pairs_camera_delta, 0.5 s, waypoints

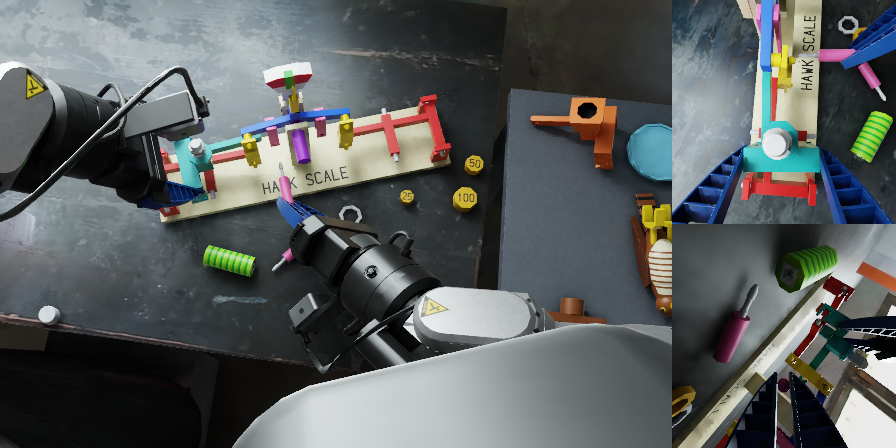R -57 -26 857, -60 -48 64, -66 -14 -74, 11. L -185 -71 855, 48 12 87, 28 92 -28, 68. Camera 869, 0 -29 -96

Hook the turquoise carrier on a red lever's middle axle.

R: position x=-3 y=-15 z=-6 rotation rx=+5.8 ry=+2.2 rz=-0.8 grip=-11 | L: position x=+0 y=+0 z=+0 rotation rx=+0.0 ry=+0.0 rz=+0.1 grip=-41
